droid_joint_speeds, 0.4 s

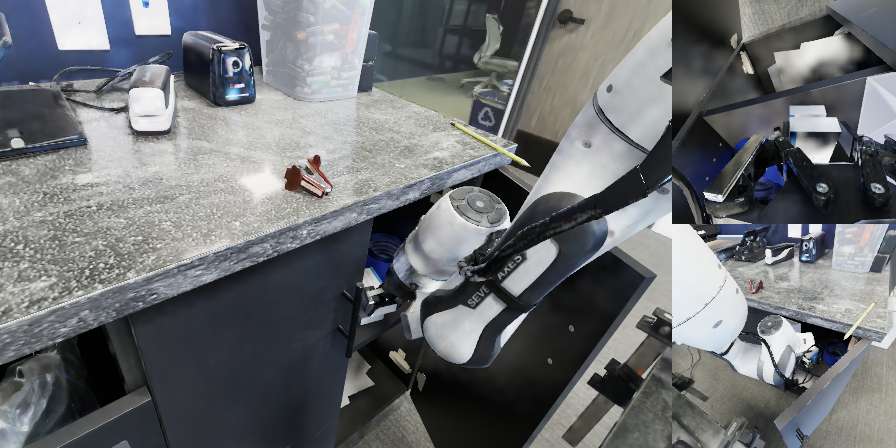R joints -3 89 -6 -73 -12 186 24, 698 -76 72, 39 -9 -92, 23 97 0, 54. Camera 353 344 612, 64 -52 -56, -58 -81 9

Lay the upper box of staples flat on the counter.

[0.22, -0.50, -0.18, -0.93, 0.03, 0.45, 0.16, 0.83]
